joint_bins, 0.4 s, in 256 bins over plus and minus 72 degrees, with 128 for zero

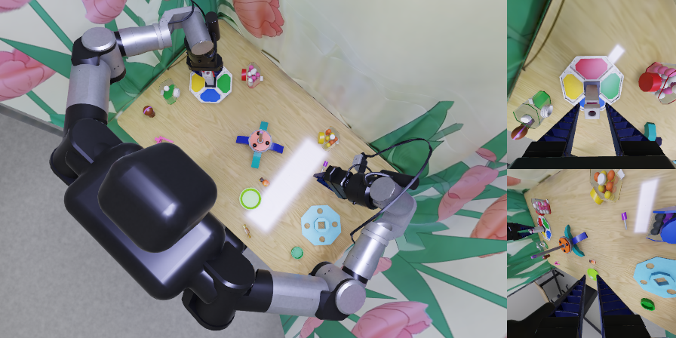R joints -48 -61 28 -74 -103 92 -77, 378 -236 190, -7 57 -82, 0 -82 -57, 22. L joints -56 60 -54 -75 78 78 22, 413 307 82, 0 -1 -100, 66 -75 1, 51. Camera 157 -153 1235, 9 8 -99, 68 -73 0

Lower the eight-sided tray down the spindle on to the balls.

128 128 128 128 128 128 128 54 129 126 127 131 127 126 129 128
